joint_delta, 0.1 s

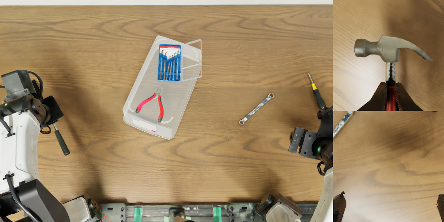R joints -38 57 42 -50 -12 -24, 201 -368 135, 44 -10 -89, -21 -98 0, 91. L joints 21 82 56 -44 -3 -7, 282 380 113, 28 18 -94, 50 -87 -1, 9. Camera 26 35 898, 32 -1 -95, -1 -100 0

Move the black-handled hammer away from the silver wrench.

R500500500500500500501 L568546511535523553491
